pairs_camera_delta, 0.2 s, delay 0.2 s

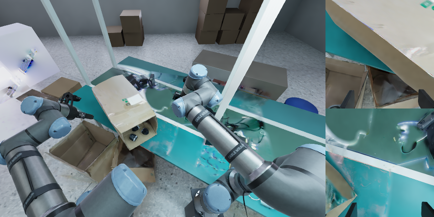R 131 -29 870, -8 43 90, 97 24 -2, 88. L -464 48 819, 14 20 97, 97 14 -17, 88. Camera 989, -1 -66 -75

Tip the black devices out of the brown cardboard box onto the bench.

R: position x=-120 y=-27 z=+112 rotation rx=-11.5 ry=+1.1 rz=+13.1 | L: position x=-19 y=+2 z=+73 rotation rx=+2.9 ry=+9.5 rz=+9.5
